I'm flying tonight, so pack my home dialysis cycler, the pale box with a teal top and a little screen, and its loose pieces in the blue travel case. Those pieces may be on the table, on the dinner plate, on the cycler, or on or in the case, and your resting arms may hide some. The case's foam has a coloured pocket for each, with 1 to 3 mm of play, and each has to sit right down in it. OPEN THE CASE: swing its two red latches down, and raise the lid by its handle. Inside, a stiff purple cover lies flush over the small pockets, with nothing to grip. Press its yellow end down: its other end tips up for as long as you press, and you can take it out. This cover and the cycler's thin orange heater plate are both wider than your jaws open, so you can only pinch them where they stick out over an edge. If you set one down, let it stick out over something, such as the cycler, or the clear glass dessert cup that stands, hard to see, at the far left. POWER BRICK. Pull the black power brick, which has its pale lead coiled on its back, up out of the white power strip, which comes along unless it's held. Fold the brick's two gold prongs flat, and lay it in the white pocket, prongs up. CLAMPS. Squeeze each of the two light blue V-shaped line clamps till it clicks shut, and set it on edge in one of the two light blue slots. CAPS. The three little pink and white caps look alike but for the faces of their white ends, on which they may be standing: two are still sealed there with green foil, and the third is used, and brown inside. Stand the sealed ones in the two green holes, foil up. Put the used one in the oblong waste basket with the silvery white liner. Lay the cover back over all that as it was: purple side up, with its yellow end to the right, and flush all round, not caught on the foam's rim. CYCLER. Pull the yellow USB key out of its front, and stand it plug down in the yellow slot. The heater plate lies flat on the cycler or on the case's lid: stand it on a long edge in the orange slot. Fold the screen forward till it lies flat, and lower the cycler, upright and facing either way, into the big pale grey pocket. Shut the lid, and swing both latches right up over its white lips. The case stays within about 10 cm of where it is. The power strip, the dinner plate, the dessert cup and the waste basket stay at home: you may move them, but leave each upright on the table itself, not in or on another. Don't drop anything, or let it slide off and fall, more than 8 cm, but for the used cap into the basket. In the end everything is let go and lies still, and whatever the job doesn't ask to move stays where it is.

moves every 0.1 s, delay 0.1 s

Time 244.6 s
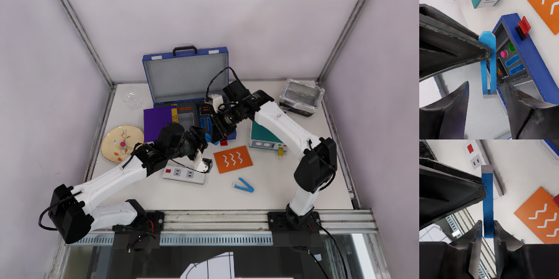C560 R497690362431572501552549571011 L490687364574550545462586465043

R510488499499500502490 L480491491
R512487501500502501490 L473487487498497499500
R513487503501504500490 L469484486497494497500
R504498511504509497490 L469490489492489494500
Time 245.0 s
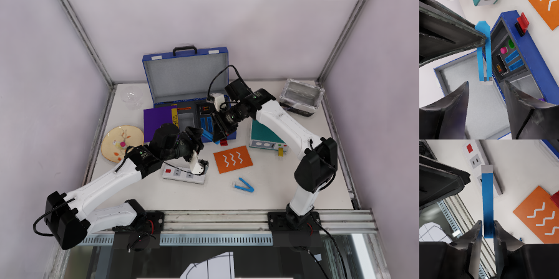C560 R499689363430572502552549570011 L485683362574549545463587466043

R496509519507514494490 L470498492487484492500
R491517529510520492490 L469503496484480490500
R488525536510524491490 L469504499483477490500
R491525528507521492490 L474505501486481492500
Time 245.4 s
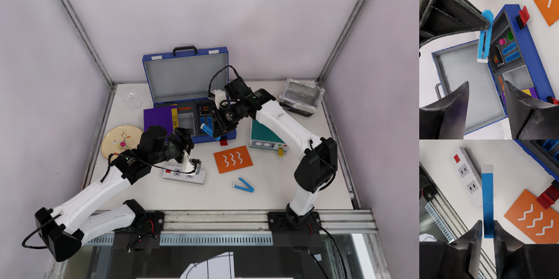C560 R499690369435574514561541568011 L478679359573547550474587457043

R491530532506522492490 L474505501485480492500
R491535535507524491490 L472503501485478491500
R492530529505521492490 L476502501488481492500
R491533530506522492490 L474500501488480491500
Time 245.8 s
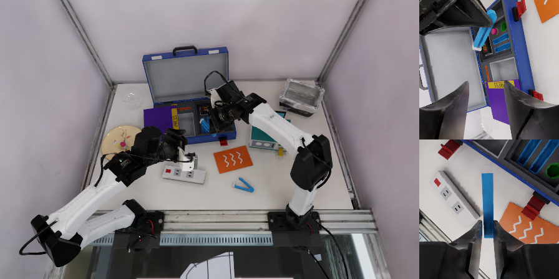C560 R496697377444577530574531559011 L472678358568547556489582444043

R492532533507524491490 L472501501487479490500
R493525529507521493490 L475502502488481492500
R492527532508523492490 L474501501488480491500
R490524536510524493490 L473501499487479490500
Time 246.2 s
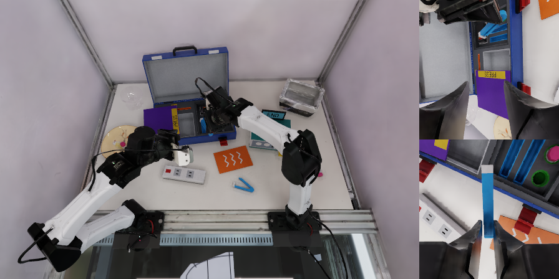C560 R494705383456580539584523549011 L467677358564547560502577437043

R491514533511521495490 L477503500488482492500
R490515535512522495490 L474501499488480490500
R491515536512524494490 L472501499486478489500
R491512536512523495490 L468500498485475488500
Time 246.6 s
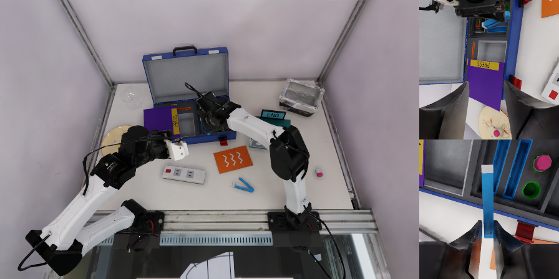C560 R491715391471581551593511535011 L460675357559548565520570431043

R492512531511521495490 L467500498484474487500
R497511523509518495490 L467502497483474487500
R498506522509517496490 L466503496483474487500
R500503517508514497490 L467502495483474487500
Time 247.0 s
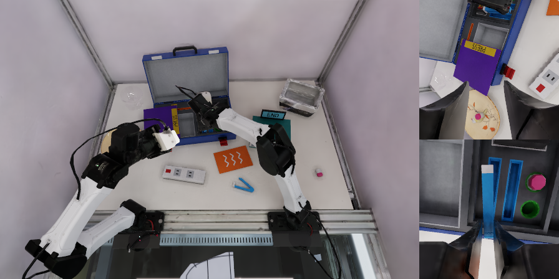C560 R488720399483578560597504522011 L452673357549550571543557430043

R502503512507512497490 L468503495482474487500
R504501507505510498490 L469504495482475486500
R502499506504508499490 L470506495481475486500
R501498505504507499490 L473507493481477486500
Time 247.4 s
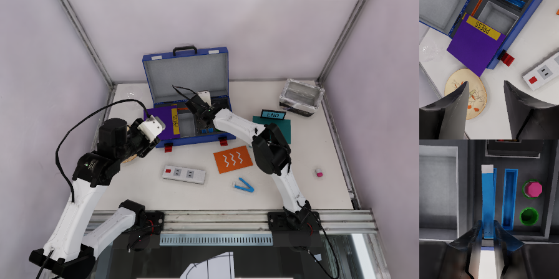C560 R488721401489576563599501516011 L441670356537553576566543438043

R501498504503506499490 L475506492482478485500
R502500503503505498490 L477505492483479485500
R503501502502505498490 L479506492483480486500
R503501501502504498490 L483506492485483487500
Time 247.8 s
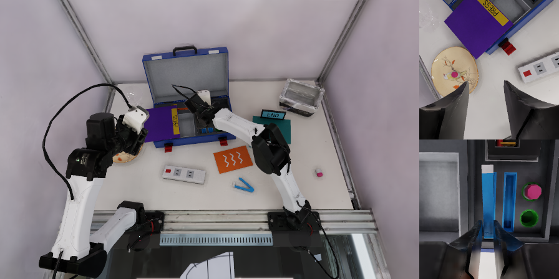C560 R487720402490575565599501514011 L432669355526560576583526451043

R502501500501503499490 L486506492486485488500
L487506492487487489500
L488505493488488490500
L489504494489488490500
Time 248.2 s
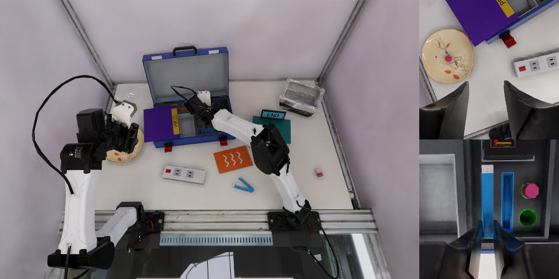C560 R488721402493575566599500511011 L427669354521565573591514461043

L489505494489488490500
R500504500 L493505494492491492500
R500508500 L497506495494494494500
R500511500 L502506495496497496500
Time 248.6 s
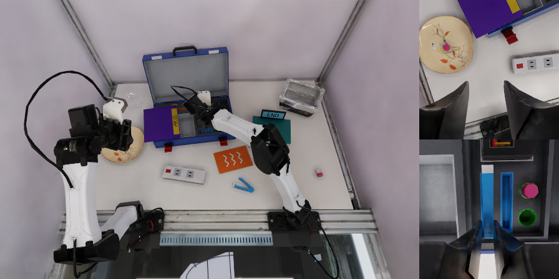C560 R488721403493574566599500510011 L423668354518569570596505471043

R500511500 L502505497497498496500
R500513500 L501504498497498497500
R501516499 L501505498497498497500
R501519499 L500504498498498498500
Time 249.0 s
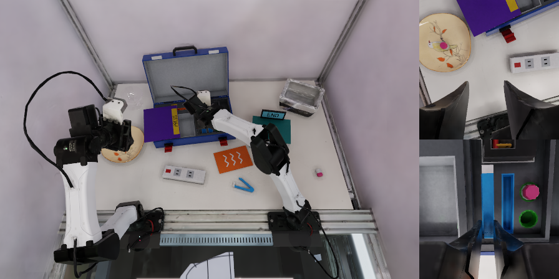C560 R488721403493574567599500510012 L423669353518570569596503472043

R502520498 L500503499
R501517499 L500503499
R501513499 L500503500
R501510499 L500503500
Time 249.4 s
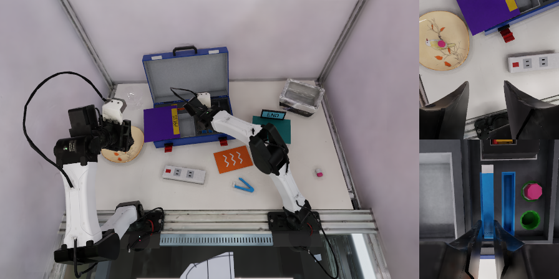C560 R488724403493574566599500510012 L423669353518570569596501473043

R501509499 L500503500
R501509498 L500503500
R502508498 L500503500
R501504499 L499503500
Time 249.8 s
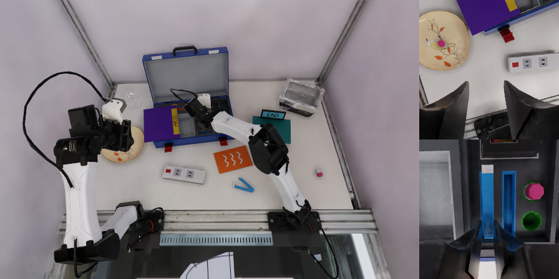C560 R488725403493575566599500510012 L423669353518570569596501473043

L499503500
hold
hold
hold
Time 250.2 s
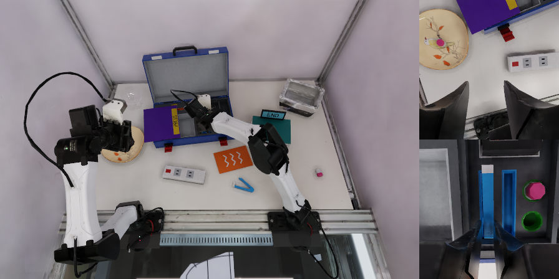C560 R488726403493574566599500510012 L423670353519571568596500473043

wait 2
R500501499
R499501499501499500490
R498502499
R498501499
R497498500
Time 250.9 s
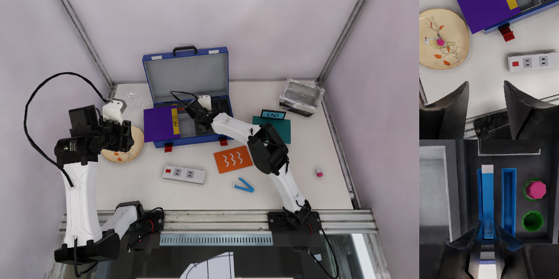C560 R488727402493575566599500510012 L423670353518571568596500474043

R497498500
R498498499
R498498499
R498498499
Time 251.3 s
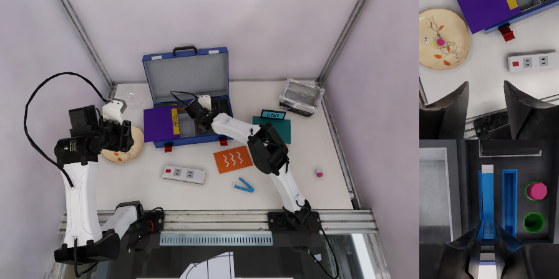C560 R488727403493574567599500510012 L423670353518571568596501474043

R498498499
R499498499
R499498499
hold
R501498500
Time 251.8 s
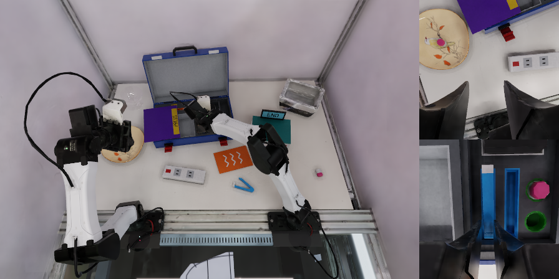C560 R487727402493574567599500511012 L423670353518571568596501473043

R501498501
R501498501
R501498501
R501498501
hold
R500499501
R500501501
R500503501
R500507501
R500510501
R500509501
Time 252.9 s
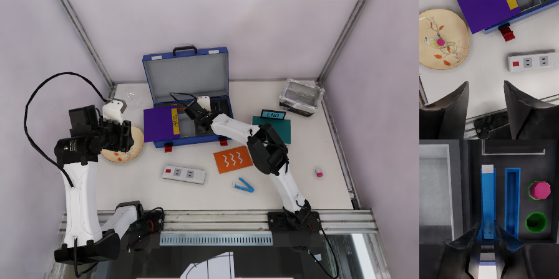C560 R487728402492574567599500512012 L423670353518571568596501473043

R500508501
R500507501
R500507500
R501506498
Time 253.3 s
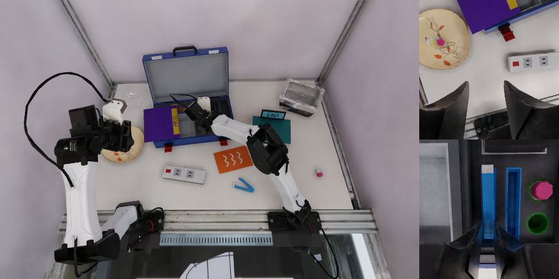C560 R487729402492574567599500512012 L423670353518571568596501473043

R501506496
R501505494
R501503493
R502501496493501499490
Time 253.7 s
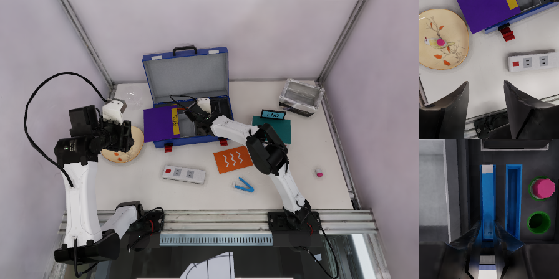C560 R488730402493574567599500511012 L423670353518571568596501473043

R503501499487501499490
R503500500481501498490
R502504500478501498490
R505512496481501498490
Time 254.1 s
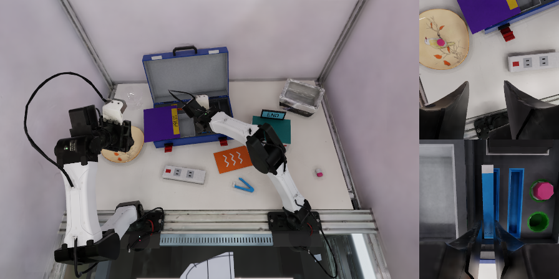C560 R486727403492577563599500513012 L423670353518571568596501473043

R509518489484501497490
R509519486487501497490
R505514490491502499490
R502511495493502500490
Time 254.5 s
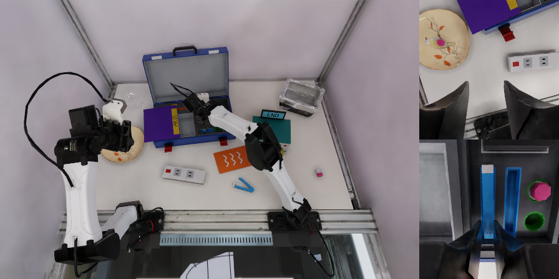C560 R488728402494583555599499513012 L423670353518571568596501473043

R500508497495502501490
R500504499498501501490
R501501500
hold
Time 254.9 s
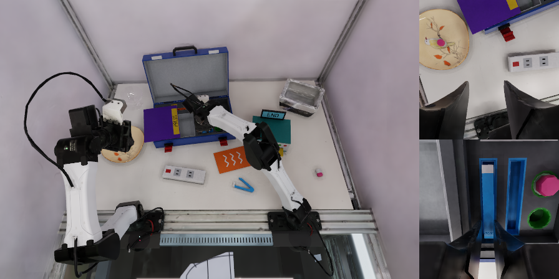C560 R488730401495586551599499512012 L423670353518571568596501473043

hold
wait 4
R501499501500500500514
R500499501500500500513
R500499501500500500512
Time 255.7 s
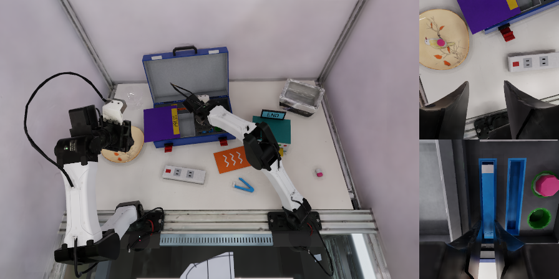C560 R488731401495586550599500511017 L423670353518571568596501473043

hold
hold
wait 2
R501485499 L514506498499507501500
R502471498 L528513496499514502500
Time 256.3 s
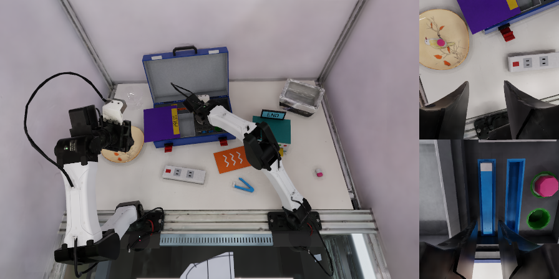C560 R488731401495586550599500511023 L423670353518571568596501473043

R503466498 L531515495499516502500
R514465493502499501500 L531515495499516503506
R527470484 L526512496501514504506
R538470478502498499500 L527513497501515504500
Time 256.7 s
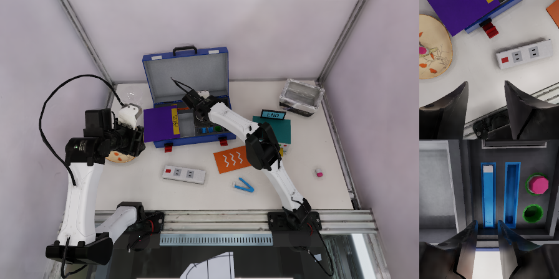C560 R489725400495586550599500511023 L433675351530573562590500457046

R537460481505497502500 L529515497500515505500
R533458485508496504500 L527515498501514505500
R532462485508496504500 L527514499501514505500
R522473490506496503500 L517510500502509504500
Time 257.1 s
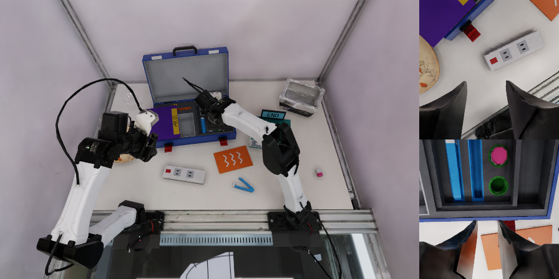C560 R502717393496586551599499511023 L443680349539574554580501440048

R523477489505496502500 L518510501502509504506
R525479487505495501500 L520511500502511504506
R533479481505495501500 L526514499501514505500
R525478486505496501500 L520510499501511504500
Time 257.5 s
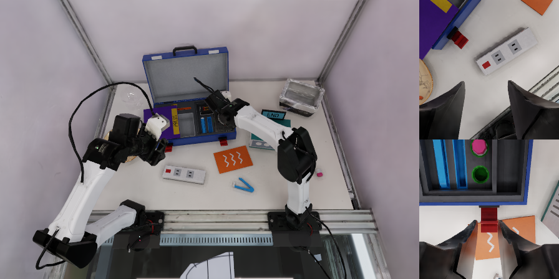C560 R511711388494584554599499512023 L450684348545575549572503431053

R524474488506496502500 L520511501501511504500
R525476487506495502500 L521513501501511504500
R533481480504495500500 L527516499501514505500
R527483484503496500500 L522512498502512504500
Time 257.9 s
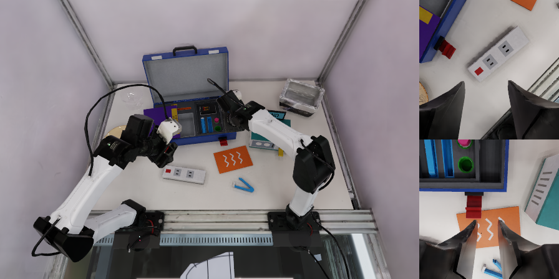C560 R519705384492582557599500513023 L458688347549577542562503422053

R525479485504495501500 L521510499502512504506
R527482483503495500500 L522511500503512503506
R535485477502495499500 L527514499502515504500
R528487482501495499500 L522513498501512503500
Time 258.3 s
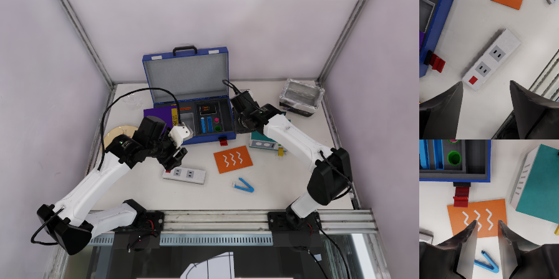C560 R527699381490579560599502514023 L464691346552578536553504415059

R528486481502495499500 L523511498501513503500
R528488479501494498500 L525511498502514502500
R535490475500494497500 L531514495501517503500
R528491479500495497500 L525511495501514502500
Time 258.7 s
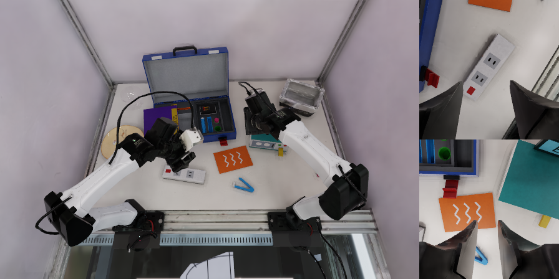C560 R537692376489577563599502515023 L472696346553580528540505408059

R527489479501495498500 L525511495500514502506
R527491478500494498500 L526511495501515501506
R534491475499494498500 L531513494500518502500
R527493480499494498500 L526510494501515501500
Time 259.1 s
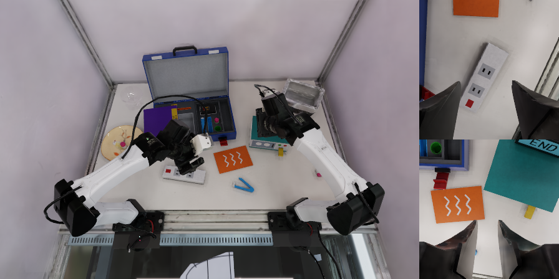C560 R547686371488574566599502516023 L479701345554582520527505404064

R525492479500493498500 L527507495501515501500
R525493478499492497500 L529504495502516500500
R530491475499493498500 L535506494501518500500
R524493479499494498500 L530502496501515499500
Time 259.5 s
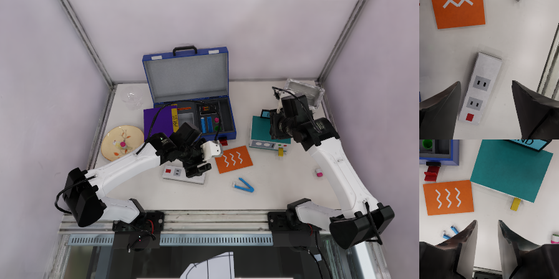C560 R555682366487573567598502517023 L485706343554584512515504401064

R522490479500492498500 L531499498502515498500
R522488480500491499500 L532498498502516498500
R528484479501491499500 L538501496502519499500
R520483483502492499500 L531500495502515499500
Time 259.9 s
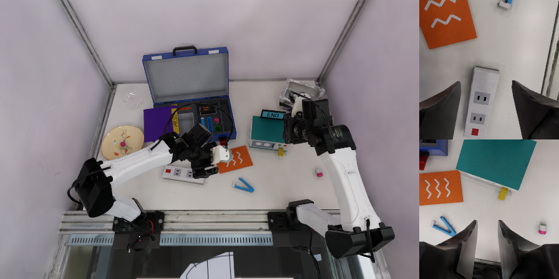C560 R567679360488573567599501516023 L494711342553585502499503400064

R513482484503490500500 L533503494501517499500
R510484485503489500500 L537504493501520499500
R510487488502491500500 L537503495501519499500
R504490492502492500500 L538507492500521500500
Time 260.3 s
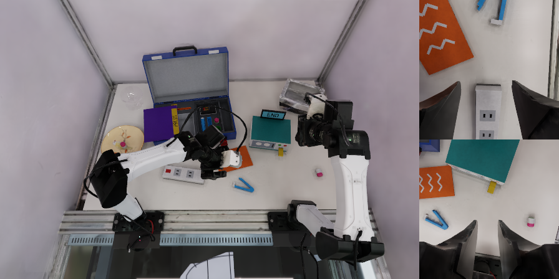C560 R576674355488572568599501517023 L503715341551586494484502401064

R495493495502491500500 L534506491500520500500
R492495498501491500500 L534504491500520500500
R493495499501493500500 L523501490499515501500
R494495500502494500500 L517501489499513502500
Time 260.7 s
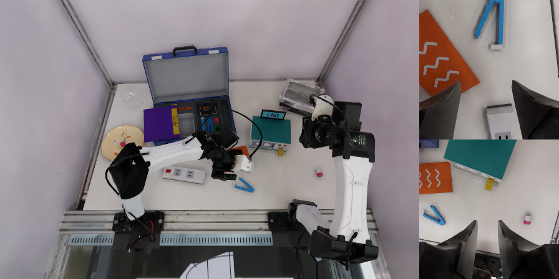C560 R577673354486572568598501520023 L513719341549586486467503406064

R495495501502495500500 L513501489498512502500
R496496501502497500500 L514501489498512502500
R497497501 L513502488498511503500
R499499501 L509501488498510503500
